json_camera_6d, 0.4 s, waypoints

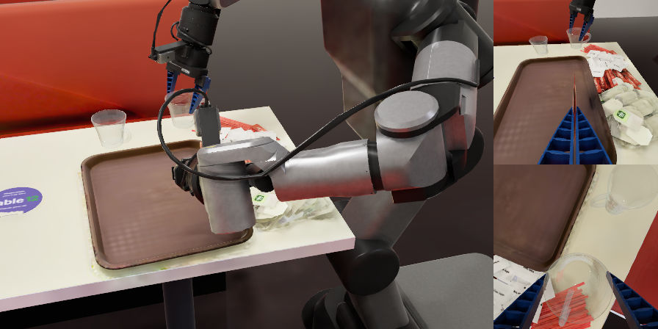R -162 -154 1436, -25 92 30, -67 -39 63, 85. L -80 10 1085, -20 -10 98, 98 -12 18, 2. Camera 739, 0 -85 -53
{"right": {"position": [-0.162, -0.154, 1.436], "rotation": [-0.694, 0.046, -0.719, -0.675, -0.390, 0.626], "gripper": 0.085}, "left": {"position": [-0.080, 0.010, 1.085], "rotation": [-0.102, -0.987, -0.121, 0.975, -0.123, 0.184], "gripper": 0.002}}

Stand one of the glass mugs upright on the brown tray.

{"right": {"position": [-0.133, -0.079, 1.310], "rotation": [-0.545, 0.118, -0.830, -0.815, -0.308, 0.491], "gripper": 0.071}, "left": {"position": [-0.080, 0.011, 1.086], "rotation": [-0.103, -0.987, -0.122, 0.975, -0.124, 0.184], "gripper": 0.000}}
